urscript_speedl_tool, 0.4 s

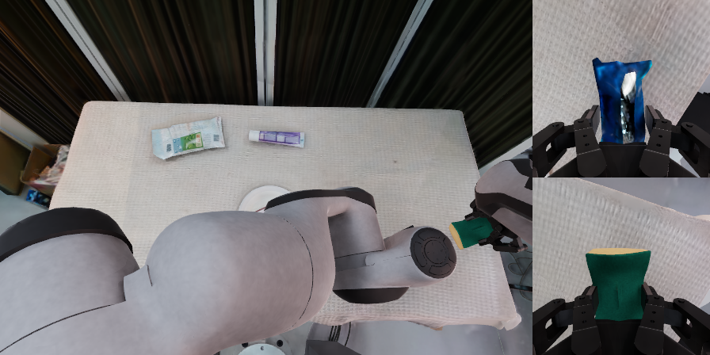R 476 737 164, -8 100 -3, 28 -1 -96, 44. L 226 779 79, 0 100 3, 40 3 -91, 51. Camera 846, -1 93 37, 100 1 0

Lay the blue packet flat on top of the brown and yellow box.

speedl(in_tool([-0.126, 0.007, 0.028, 0.00, -0.05, -0.06]), a=5) # right
rq_move(244) # right
speedl(in_tool([-0.069, -0.107, -0.045, 0.00, -0.01, -0.03]), a=5) # left
rq_move(221) # left
